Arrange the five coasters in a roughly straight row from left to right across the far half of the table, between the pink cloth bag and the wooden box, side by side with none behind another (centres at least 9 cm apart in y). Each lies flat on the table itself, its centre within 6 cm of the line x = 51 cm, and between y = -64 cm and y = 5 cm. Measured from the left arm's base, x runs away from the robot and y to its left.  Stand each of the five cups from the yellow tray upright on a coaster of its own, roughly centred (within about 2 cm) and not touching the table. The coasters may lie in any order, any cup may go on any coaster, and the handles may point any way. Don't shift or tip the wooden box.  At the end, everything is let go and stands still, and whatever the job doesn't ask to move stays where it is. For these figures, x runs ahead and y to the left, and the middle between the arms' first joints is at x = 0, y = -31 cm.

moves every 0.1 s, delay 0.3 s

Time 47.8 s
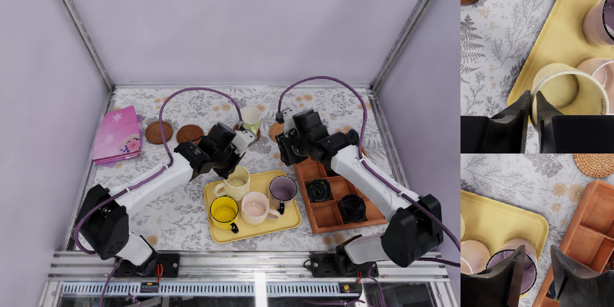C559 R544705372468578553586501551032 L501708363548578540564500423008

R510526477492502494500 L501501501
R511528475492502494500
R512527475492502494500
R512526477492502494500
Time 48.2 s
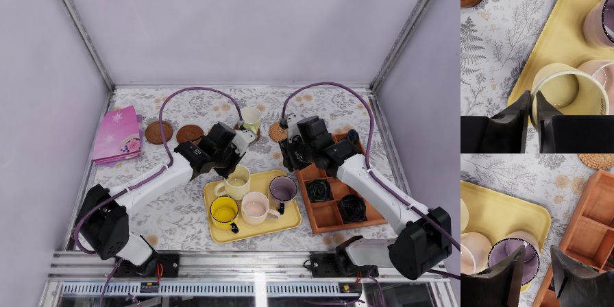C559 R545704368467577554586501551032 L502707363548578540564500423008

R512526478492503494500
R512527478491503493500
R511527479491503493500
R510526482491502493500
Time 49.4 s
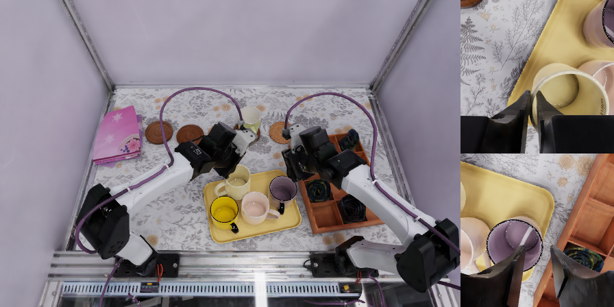C559 R548709360470581551586500551032 L502708364548578540564500423008

R500502501
hold
hold
hold
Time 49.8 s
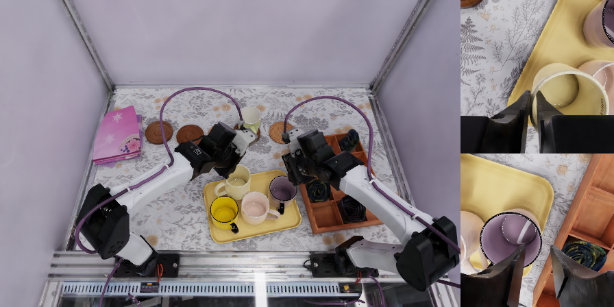C559 R549711358473583549587499550032 L502708364548578540564500423008

R499498501
R499498501
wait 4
L497501509500499500493
L494501519500497500493
L489502533500495501493
L486503541500494501493
L488502537500496501493
L488502535500497500493
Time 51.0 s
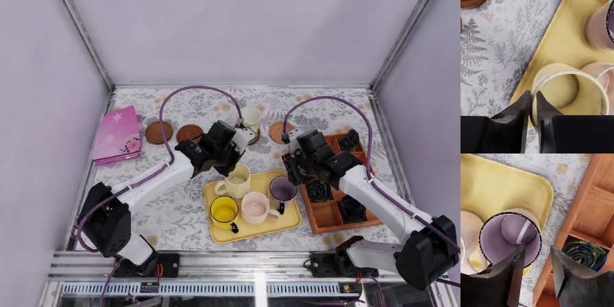C559 R549712358473583548587499550032 L501708367547578541566500425008

L489502535500497500493
L488502539500496500493
L491502528
L490503528499498501493
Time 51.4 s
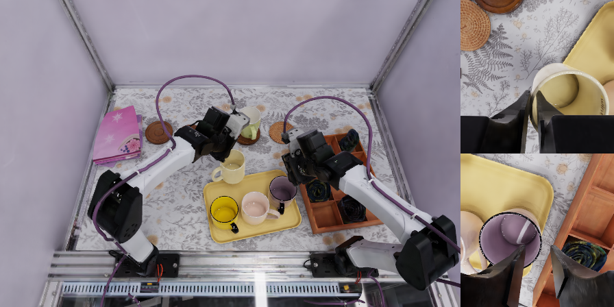C559 R549712358473583548587499550032 L496709381543578545572501430008

L490503529499498501493
L488502538499496500493
L488504527499497501493
L486506525498497501493
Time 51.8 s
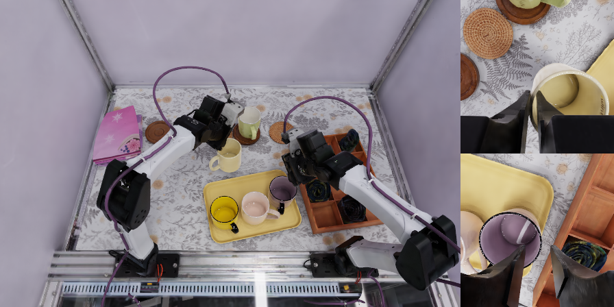C559 R549712358473583548587499550032 L494709392540578548575502434008

L487506526497497501493
L487504535498496501493
L488504526498497501493
L486507524497496502493
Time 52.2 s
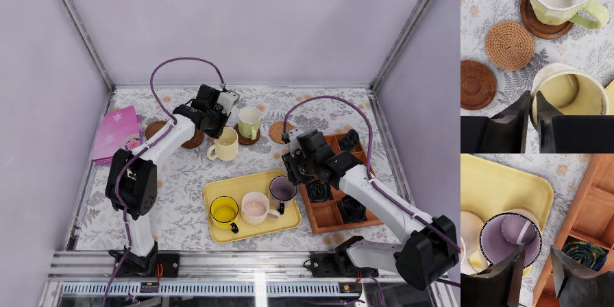C559 R549711359473583549587499550032 L490710403537578550579502438008

L487508522496496502493
L489507527497495502493
L489508520497496502493
L488511513496496502493
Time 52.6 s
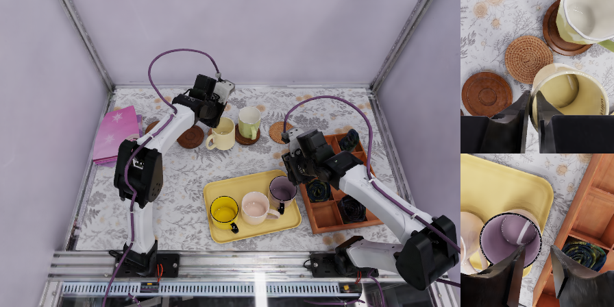C559 R549711359473583549587499550032 L488711413535578552582502442008

L490512509496497502493
L493511510497497502493
L493511510498498502493
L492509507498498502493
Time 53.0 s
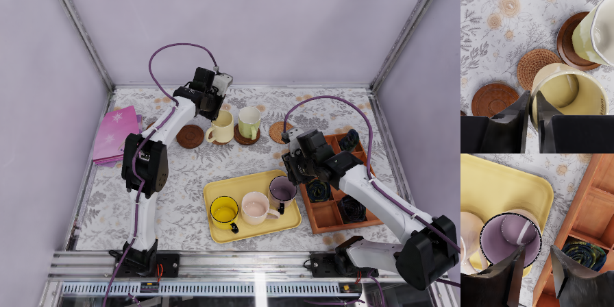C559 R549711359473583549587499550032 L486713422533578553583502445008

L493508504498498502493
L494507503498498502493
L495508503
L495509503498499502493
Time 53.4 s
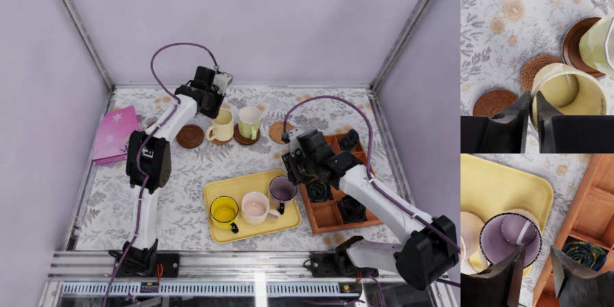C559 R549711359473583549587499550032 L486716426533578553584502446008

L495510502498499502493
L495508501
L494504500
L494501500
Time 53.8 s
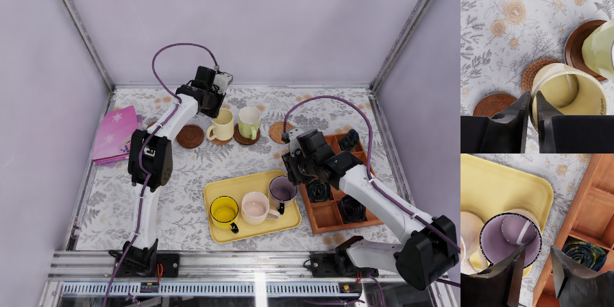C559 R549711359473583549587499550032 L486718427533579553584501446008

L494500500
L494500500
L494500500
L495500500
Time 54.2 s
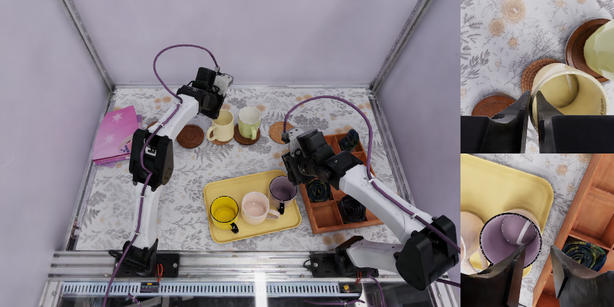C559 R549711359473583549587499550032 L486719427532579552584501446008

L496500499
L497500498
L499501498
L500500498
hold
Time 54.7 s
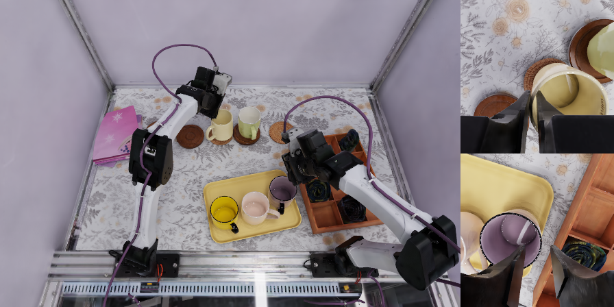C559 R549711359473583549587499550032 L485719428531579553585502447008

hold
hold
hold
hold
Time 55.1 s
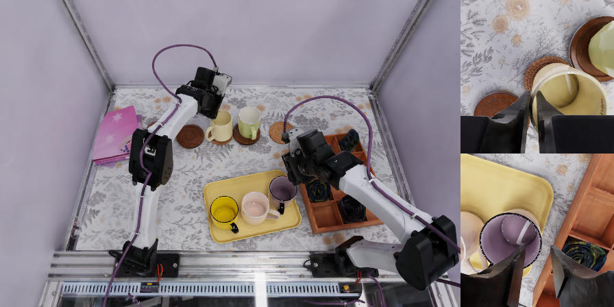C559 R549711359473583549587499550032 L485719427531580552585502447008

R500511501 L497505503
R501521503 L492511506
R501533502 L493515506
R502543500 L494519505
R501541499 L498519503
R500533502 L501519500
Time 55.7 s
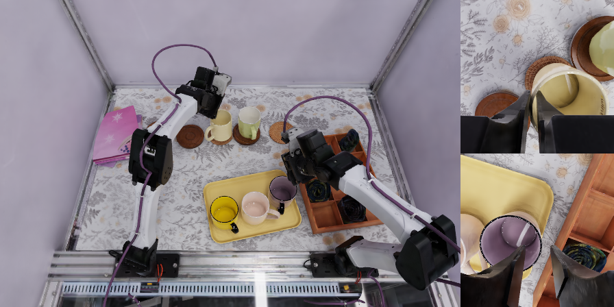C559 R549713359472582550587499550032 L484719428530580552585503447008

R499522503 L502517498499501499525
R499516503 L502516498498501499525
R500511501501500501468 L501510498498501499522
R501510500500500500468 L500506494496500500500
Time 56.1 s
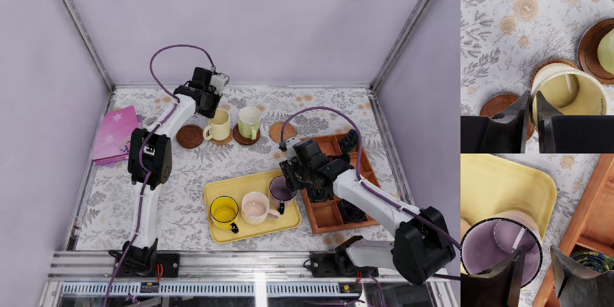C559 R549724359473584548587499550032 L482720429530579554585503447009

R502502497499500500479 L500497493496501500500
R503495496499500499495 L500487492496500500500
R503483496499500499495 L502483486495500500500
R504471496499500499495 L503484478493500501500
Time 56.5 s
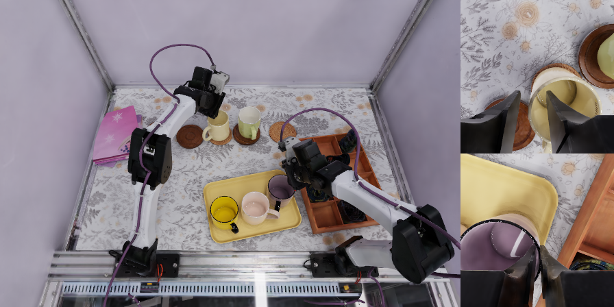C559 R548724360472582549587500550006 L483718431531577556585504447031

R502458498 L508490463492505502500
R500448501 L514491452492509502500
R501459501503500502495 L519492444494512502500
R502475498 L525496438494515501500
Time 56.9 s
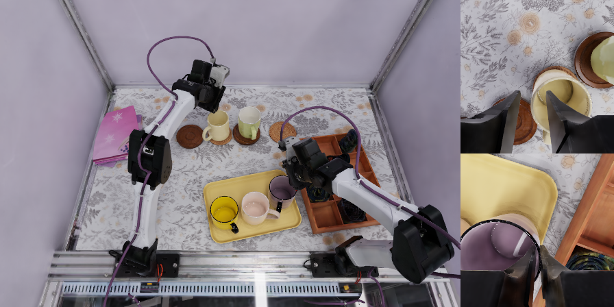C559 R549720359474585546587500550006 L483712431531577556585504448031

R504490496 L525502441495515501500
R504495496 L523508446495514501500
R502494499 L519510454496512501500
R501493501 L516510460496510501500
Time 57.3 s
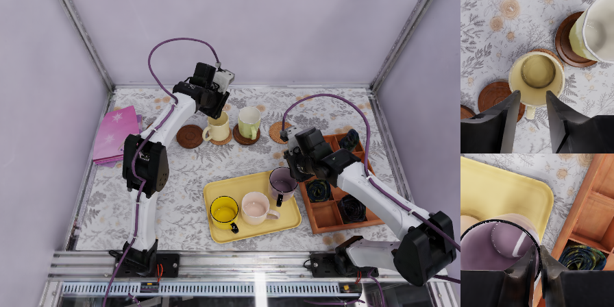C559 R548712360473583548587500550006 L488707419534578552580504441031

R500492502503500502495 L514507465497509500500
R500493502 L511506473497507500500
R499496502 L509506476497506500500
R498499501 L508507477497506500500
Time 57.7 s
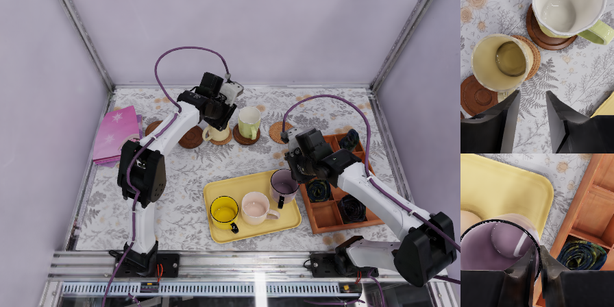C559 R549711359474584548587500549006 L493708407538580546574503433031

R498500501 L507509476497506500500
R498500501 L507508475497506500500
R498500501 L508507476497506500500
R498500501 L508506477497505500500
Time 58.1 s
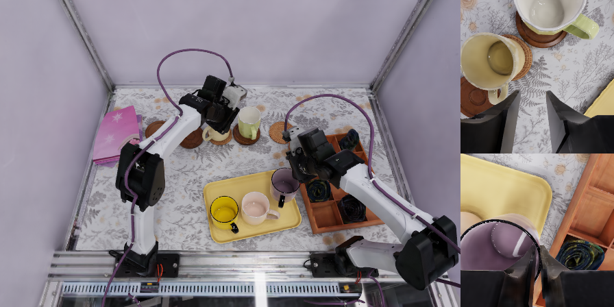C559 R549710359473583549587500549006 L495708404540580545572504431031

R498500501 L507507477497505500500
R498500501 L506508479497505500500
R498500501 L504508482497504500500
R498500501 L503508484497504500500
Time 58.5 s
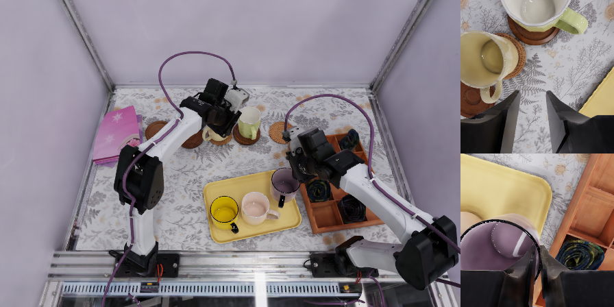C559 R549710359473583549587499549006 L497708401541580544570504429031

L502509485497503500500
L502509485496503500500
L502508485496503500500
L502506487497503500500
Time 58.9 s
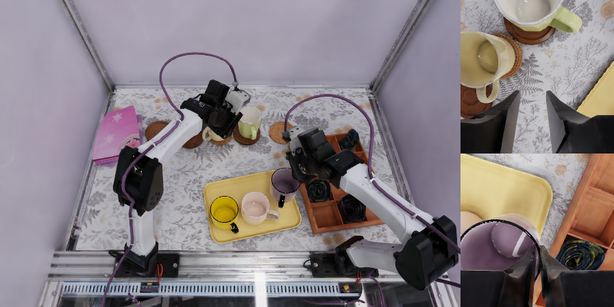C559 R549710359473583549587500549006 L497708400541580544569504428031

L501504491498502500500
L500503495
L499501498
L499501500
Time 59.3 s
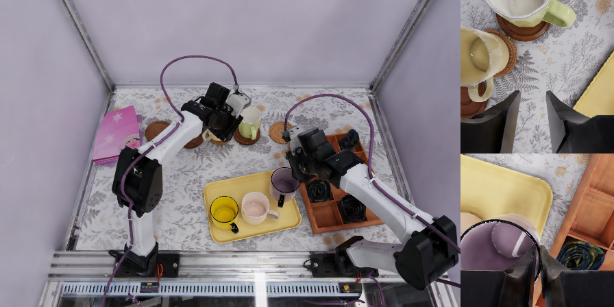C559 R549710359472583549587500549006 L498709397542581541568502427031

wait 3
R502499510
R503498520
R503496534500501499495 L503501493500502501500
R505491545 L506501486499503501500
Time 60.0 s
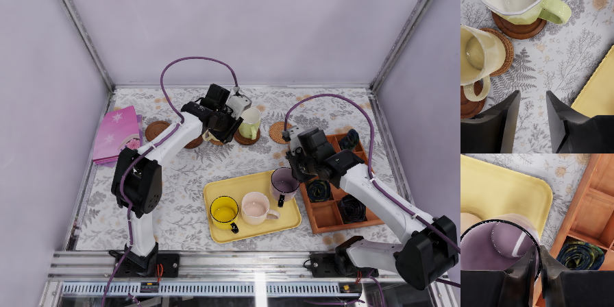C559 R549710359472583549587500550006 L498709396543581540567501426031

R504489543502501500495 L507501483499504501500
R504488544 L511500477500505500500
R504489543502501500495 L512500473500507500500
R504490545 L514501468499508500500
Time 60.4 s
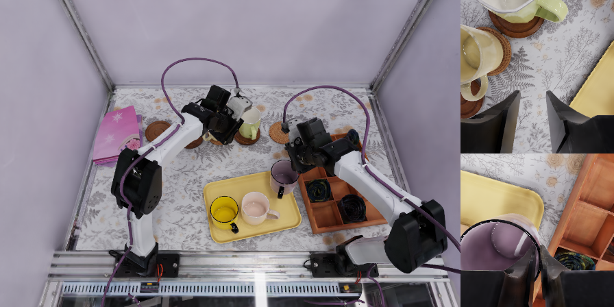C559 R550710370475584548588500547006 L499710394543581539566501425031

R504493532 L512499478500506500500
R506493531 L514500476500506500500
R507493532499500500495 L515501472500507500500
R506490540499501500495 L517503463499509500500
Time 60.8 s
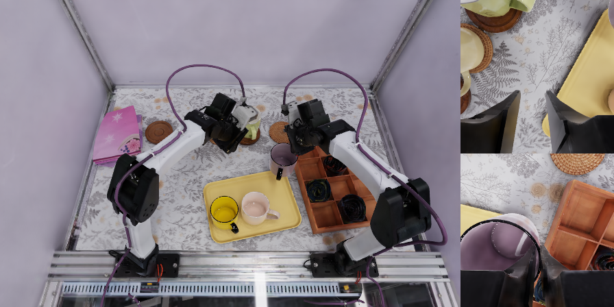C559 R550708385476583550589499546006 L503710384546582535560501420031

R507493530 L515501472500507500500
R508497526 L516499472500507500500
R508498525496501499495 L516500472500507500500
R508497534497501499495 L516504465499508500500
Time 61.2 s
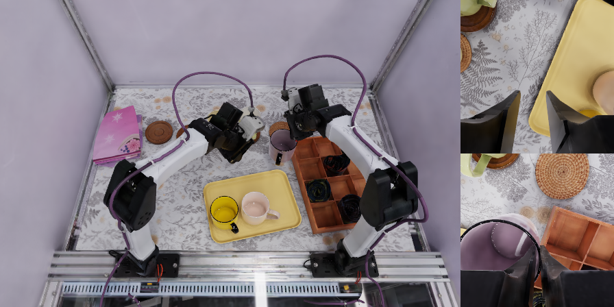C559 R551706396475582551589499545006 L506710376547583531554501416031

R508498526497501499495 L513503473500506500500
R509502524497501499495 L514502473500505500500
R509504523496501499495 L514501475500505499500
R509504532496502499495 L515503470499506500500
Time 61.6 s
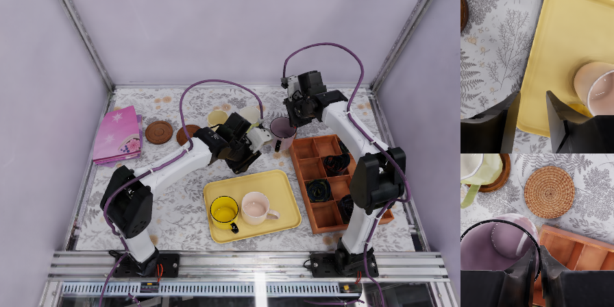C559 R552706408476582552590498544006 L511710366550583526545501411031

R511512536497502499495 L516503469499506500500
R512517530496502498495 L516502471499505500500
R512518520495502498495 L511503477499502500500
R511517511495501499495 L506502488
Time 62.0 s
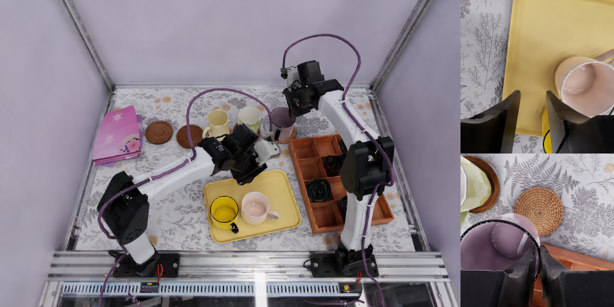C559 R553707422478582553591498542006 L517710355552583520535501406031

R511514506497500499495 L502502496499497500500
R511511502 L500502502500496500500
R510509503 L500502504500496500500
R507507502 L500502504500496500500
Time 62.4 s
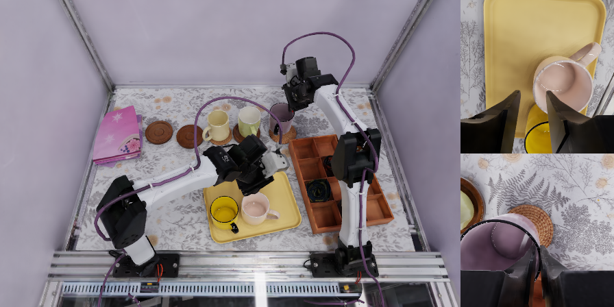C559 R554714428479583551591498540006 L520710348553583517529500404031

R506508501 L500502504500496500500
R506509499 L500502503500496501500
R506510498 L499502503500497501500
R507513496 L499502502
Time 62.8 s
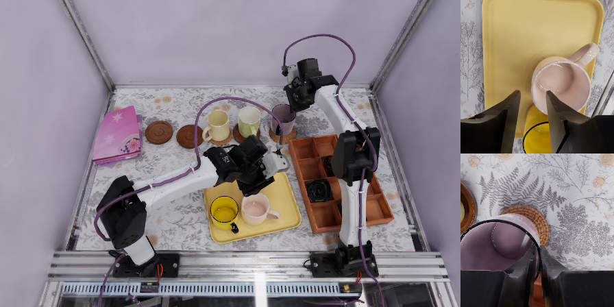C559 R556717430480584551591497541006 L520710348554583517530500405031

R508513495 L500502501
R507508496 L500502501
R506503497 L500502501
R505499498
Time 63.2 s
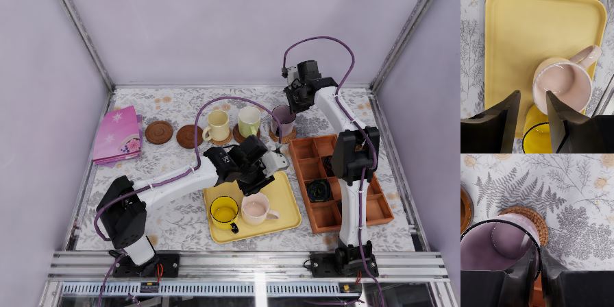C559 R557720430480584550591497541006 L520710348553583518533500406031

R504499497
R504500496
R504500495
R504499496
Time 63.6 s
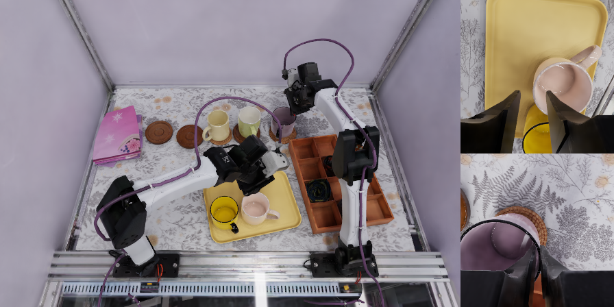C559 R557721430480584551591497541006 L520710349553583519533500406031

R503498496
R502495498
R500495498
R499493499
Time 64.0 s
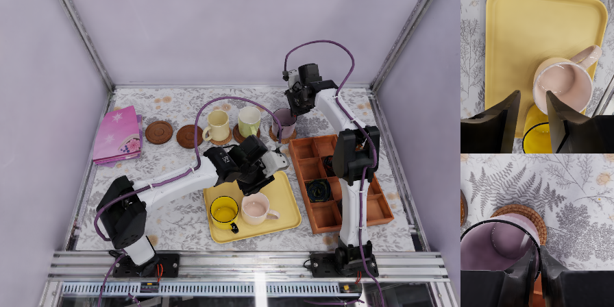C559 R558722429480585550591498541006 L520710349553583519533500406031

R499493499
R499493499
R500493499
R502497500 L500510501
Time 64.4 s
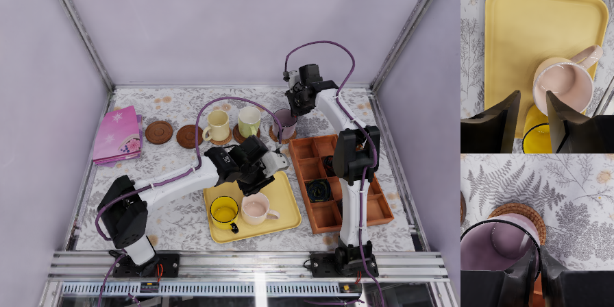C559 R558723429480585549591498541006 L520711349552583518533500406031

R505502501 L499521501
R505506501 L499532501
R504510502 L498541500
R503509503 L500538501
R501506504 L502531502
R501506503501501500527 L504519503502500497500
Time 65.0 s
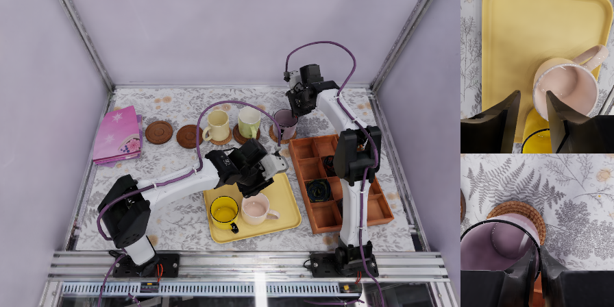C559 R559723428480585549591499541006 L519716348552584518533500406031

R501506503500501500527 L504512503502500497500
R501500502500501499524 L503506502501500498468
R502498500 L501505501501500499468
R503490499 L499497499500500500480
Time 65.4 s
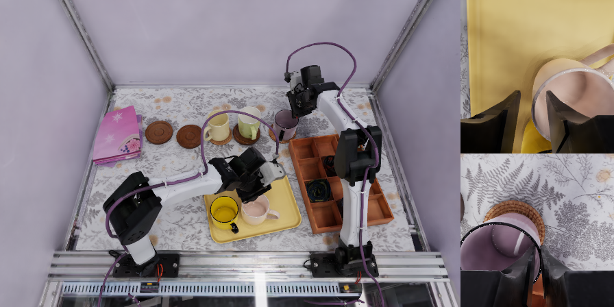C559 R559723429478583551591499541030 L519726349552584518533500406031

R504481497498501498500 L498488499500500500494
R506477488497502499500 L498476498500500500494
R509479476496503498500 L498465498500500500494
R514486463495506499500 L500454500
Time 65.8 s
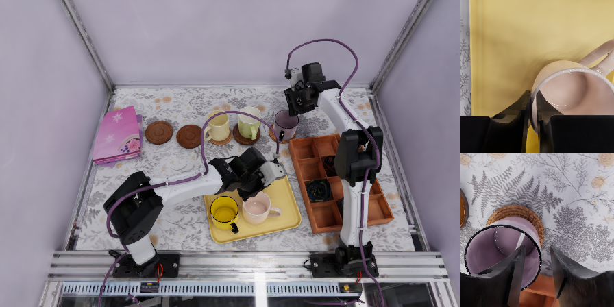C559 R559718431478582553591498541032 L520725349553583518533500405007

R517494454495509499500 L502445502502500497494
R518506458494510499500 L502448502502500496494
R518511463496511499500 L500448500502500496494
R519514467498512499500 L498448499502500497494
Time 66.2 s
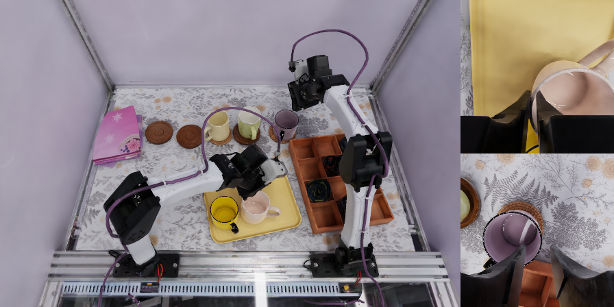C559 R560707425477580555591498541032 L519721348550585516533499406007

R520517462498513499500 L497445499502501496494
R521513461499513499500 L498443499503501496494
R521507464501513499500 L497445499503501496494
R521507465501514499500 L496447497502501496494
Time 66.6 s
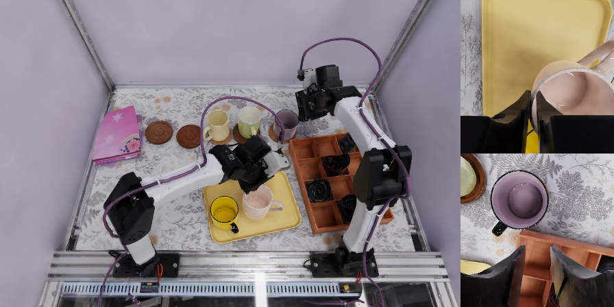C559 R563705410479580555593500536032 L520711349549586516533499406007

R521510466500514498500 L496459497502500496494
R520514469498513498500 L496471497502500497494
R519516474497512498500 L496481497501500497494
R517517480496511498500 L497482498502500497494
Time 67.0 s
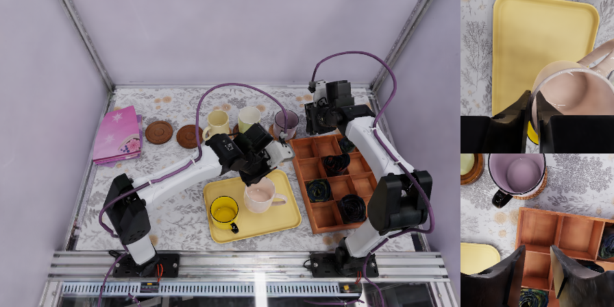C559 R568702396482577560596501528032 L521700350550585517533500406007

R514519488495509498500 L499481499502500496494
R512520490495508498500 L501480500503501495494
R512521491494508497500 L501481501503501495494
R512521490494508497500 L501483501503501495494
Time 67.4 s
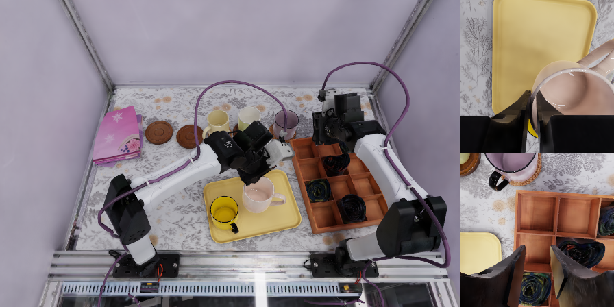C559 R571699387485575564598501522032 L520698349549586516533499406007

R512519491494508497500 L500487500502500496494
R512519491494507497500 L501493499
R512520490494507497500 L502499499
R512521490493507497500 L503502500
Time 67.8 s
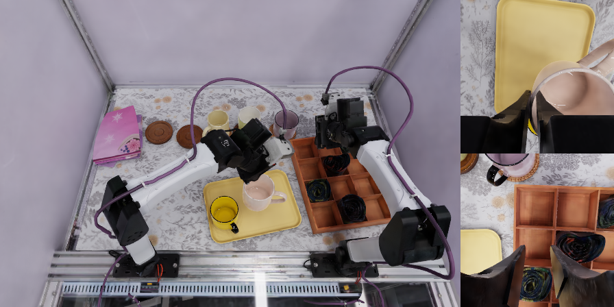C559 R572699384486574566598501519032 L519694349551584518533500406007

R511522492493507497500 L503503500
R510521495493506497500 L503503500
R510523497492506497500 L502503500
R509523498492506497500 L502503500
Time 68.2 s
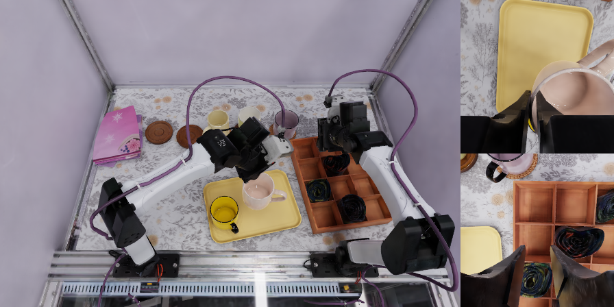C559 R573698381487573567598502518032 L519693349552583519533501406007

R509523499492506497500 L502503500
R508523499492505497500 L502503500
R508522499492505497500 L502503500
R506519499493503498500 L502503500
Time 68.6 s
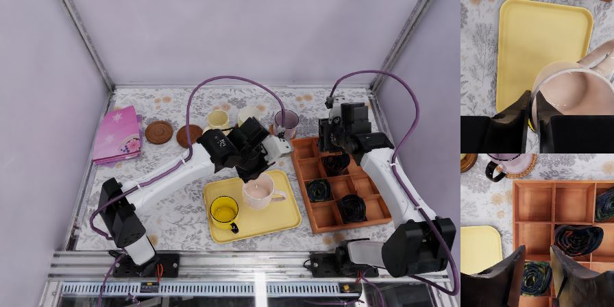C559 R574698381488573567599502517032 L519693349552583519533500406007

R504512498495502498500 L502503500
R501504498 L501503501
L501503500
L501503500
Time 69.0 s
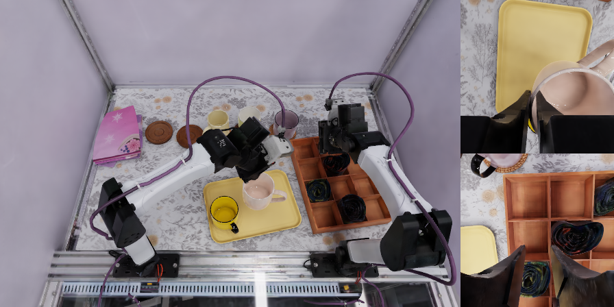C559 R575703381492577563599500513032 L519693349553583519533500406007

R498499499 L500502500
R498498500
R498498501
R498498501
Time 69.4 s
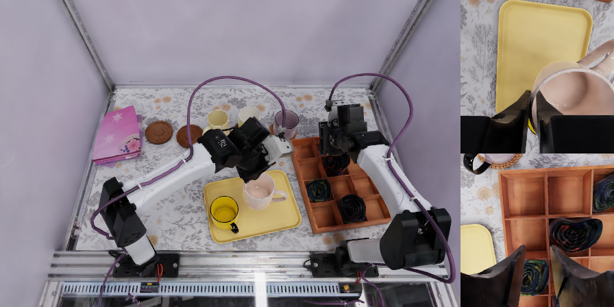C559 R576704381493578562599499512032 L520693349553583519533500406007

R498498501
R499498501
R499498501
R499498501
R499498501 L492500507500498500494
R499498501 L485499514500495500494
R500498501 L474498524500492501494
R499498501 L466498531500490501494
R500498501 L465497528500490501494
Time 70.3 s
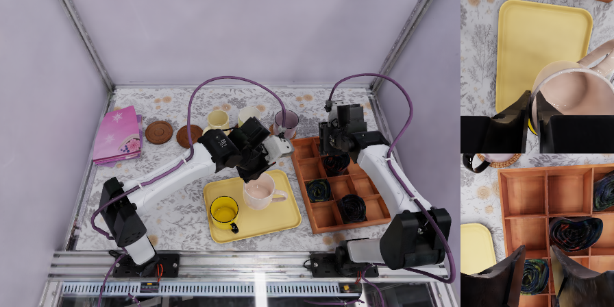C559 R576704380493578562599499512032 L519693350553583519534500406007

R500498501 L464496526500491501494
R500498501 L463496523500492501494
R500498501 L461495523500492502494
R500498501 L468495516500494502494
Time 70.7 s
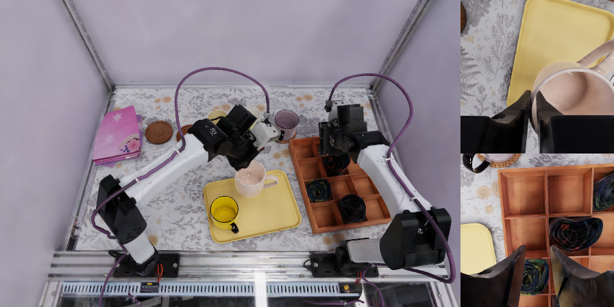C559 R576704380493578562599499512032 L510693362550583526546499411007

R500498501 L468493516500494502494
R500498501 L468491517500494501494
L464490523501492501494
L470490519501493501494
